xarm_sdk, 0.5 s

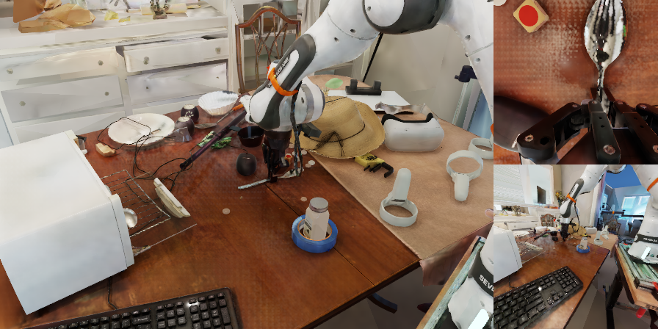R 613 -117 10, 4 7 -100, -91 42 -1, 10. Camera 4 642 694, 57 -61 -55, -73 -68 0
arm.set_servo_cartesian([612.9, -117.2, 10.5, -179.6, 4.4, -114.9])
arm.set_gripper_position(99)

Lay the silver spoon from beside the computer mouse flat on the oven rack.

arm.set_servo_cartesian([617.8, -85.4, 94.8, -180.2, 4.2, -120.6])
arm.set_gripper_position(0)
